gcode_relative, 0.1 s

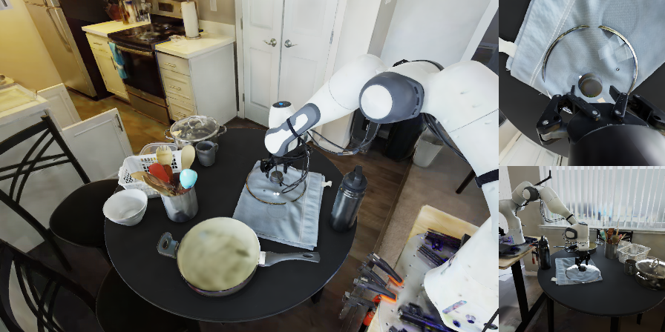R 674 -168 57, 0 0 -100, 50 87 0, 83. Camera 204 552 830, 50 -58 -65, -76 -65 -1

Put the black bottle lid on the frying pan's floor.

G91 G1 X0.0 Y0.0 Z0.0 A0.0 B0.0 C0.0 S82.8
